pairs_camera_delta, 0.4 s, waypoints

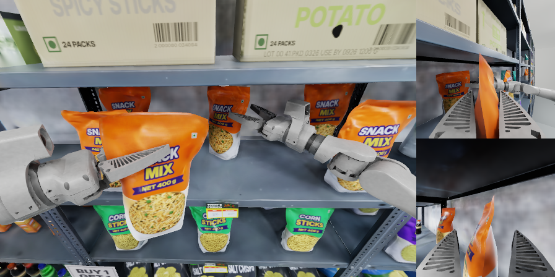R 125 -101 607, -67 -45 59, 74 -33 59, 115. L -105 11 345, 84 -34 42, 54 41 -74, 53. Base. Camera 420, -2 -87 -50

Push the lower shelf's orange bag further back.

R: position x=+28 y=+87 z=-6 rotation rx=-7.7 ry=+11.6 rz=-2.3 grip=+5 | L: grip=-6 | base forward=+0 left=+0 turn_left=+0.0
